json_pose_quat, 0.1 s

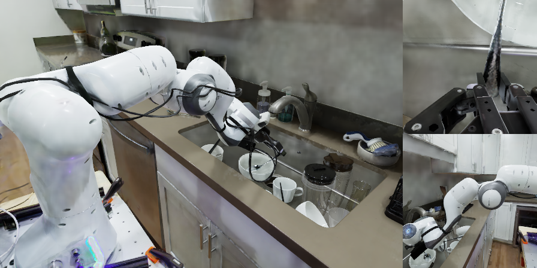R 837 75 -88, 54 -50 -68, 36 86 -35, 21. Camera -27 -498 526, 52 71 -47, 80 -60 -2
{"arm": {"position": [0.837, 0.075, -0.088], "rotation": [0.328, 0.114, 0.908, -0.234], "gripper": 0.021}}

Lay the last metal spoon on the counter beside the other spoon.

{"arm": {"position": [0.830, 0.098, -0.024], "rotation": [0.318, 0.116, 0.897, -0.284], "gripper": 0.000}}
